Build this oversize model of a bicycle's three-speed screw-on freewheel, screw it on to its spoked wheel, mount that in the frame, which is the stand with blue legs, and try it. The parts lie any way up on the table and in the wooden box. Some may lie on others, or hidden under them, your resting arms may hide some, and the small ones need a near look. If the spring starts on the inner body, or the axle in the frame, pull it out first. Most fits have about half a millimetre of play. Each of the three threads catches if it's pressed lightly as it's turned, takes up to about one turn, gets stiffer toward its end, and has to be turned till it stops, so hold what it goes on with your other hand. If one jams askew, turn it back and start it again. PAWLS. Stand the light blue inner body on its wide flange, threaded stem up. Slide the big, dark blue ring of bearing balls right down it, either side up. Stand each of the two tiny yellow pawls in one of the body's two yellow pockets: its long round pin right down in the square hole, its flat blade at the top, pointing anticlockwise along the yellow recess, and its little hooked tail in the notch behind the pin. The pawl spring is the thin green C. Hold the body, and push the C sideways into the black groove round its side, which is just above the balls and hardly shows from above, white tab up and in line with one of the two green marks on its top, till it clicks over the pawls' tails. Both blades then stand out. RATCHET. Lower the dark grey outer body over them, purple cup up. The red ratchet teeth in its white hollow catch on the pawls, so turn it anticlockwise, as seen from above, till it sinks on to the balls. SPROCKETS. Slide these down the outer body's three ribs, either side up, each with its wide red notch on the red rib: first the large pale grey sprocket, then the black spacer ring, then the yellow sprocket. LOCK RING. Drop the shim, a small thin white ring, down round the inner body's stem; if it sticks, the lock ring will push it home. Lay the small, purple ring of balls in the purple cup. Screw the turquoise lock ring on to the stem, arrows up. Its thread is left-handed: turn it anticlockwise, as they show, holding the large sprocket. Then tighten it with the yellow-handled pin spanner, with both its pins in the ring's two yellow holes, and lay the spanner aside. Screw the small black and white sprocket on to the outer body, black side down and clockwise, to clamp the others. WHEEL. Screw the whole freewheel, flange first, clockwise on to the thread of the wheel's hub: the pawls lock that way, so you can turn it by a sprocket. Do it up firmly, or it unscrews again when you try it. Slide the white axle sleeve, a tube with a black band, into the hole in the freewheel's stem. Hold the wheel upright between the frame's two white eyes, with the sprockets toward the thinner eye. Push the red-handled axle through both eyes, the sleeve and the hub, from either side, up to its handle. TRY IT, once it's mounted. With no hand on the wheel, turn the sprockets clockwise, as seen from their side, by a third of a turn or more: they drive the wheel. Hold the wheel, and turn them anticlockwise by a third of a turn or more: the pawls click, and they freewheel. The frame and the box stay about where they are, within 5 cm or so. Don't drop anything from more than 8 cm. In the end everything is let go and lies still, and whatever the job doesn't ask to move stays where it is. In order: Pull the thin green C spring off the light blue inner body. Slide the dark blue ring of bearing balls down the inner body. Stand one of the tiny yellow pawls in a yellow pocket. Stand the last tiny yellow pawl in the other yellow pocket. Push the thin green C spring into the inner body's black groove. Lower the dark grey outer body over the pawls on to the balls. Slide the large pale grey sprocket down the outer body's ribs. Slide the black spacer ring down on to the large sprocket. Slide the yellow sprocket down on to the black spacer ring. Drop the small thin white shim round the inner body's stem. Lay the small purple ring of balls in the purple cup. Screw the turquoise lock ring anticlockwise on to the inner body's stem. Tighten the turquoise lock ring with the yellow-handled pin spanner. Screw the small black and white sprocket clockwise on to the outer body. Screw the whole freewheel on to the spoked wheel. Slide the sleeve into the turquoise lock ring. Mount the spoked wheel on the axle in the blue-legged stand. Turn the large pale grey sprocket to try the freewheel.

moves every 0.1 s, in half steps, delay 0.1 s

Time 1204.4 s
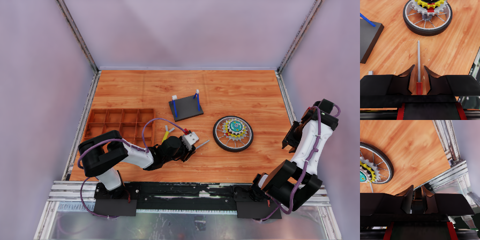C559 R610699332514597519580500440025 L514726345575545549554501416028

L504508505
L506506505
L506504505
L506506505
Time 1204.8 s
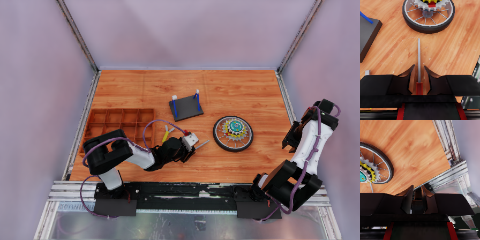C559 R610699332514597519580500440025 L514729345575545549554501416028

L506506505
L506506505
L505500504
L502498503
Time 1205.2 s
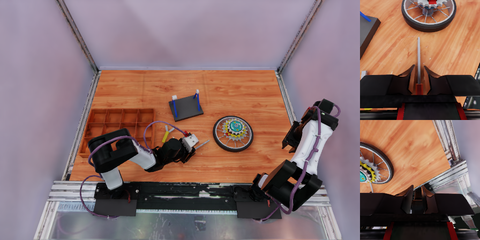C559 R610699332514597519580500440025 L515730345575544549554501416028

hold
hold
L502498503
L502498503
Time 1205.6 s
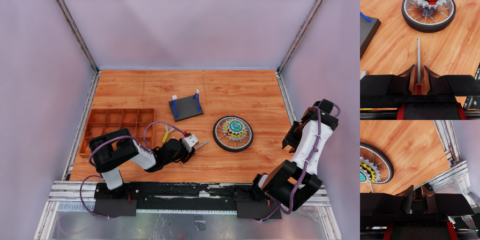C559 R610699332514597519580500440025 L515730345575544549554501416028

L502498503
hold
hold
L501498502499500498495
